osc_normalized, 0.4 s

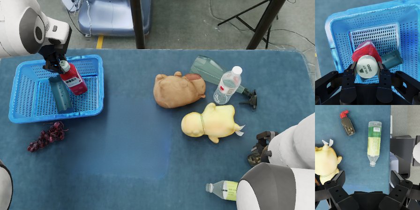R 328 -259 294, -2 1 -100, -100 1 2, 85. L 669 355 186, -1 0 -100, -100 -1 1, 36. Camera 245 -33 860, 39 5 -92, 6 -100 -2

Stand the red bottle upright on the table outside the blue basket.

[0.000, 0.000, 0.000, 0.000, 0.000, 0.000, -1.00, -0.021, -0.006, 0.503, 0.000, 0.000, 0.000, 1.00]
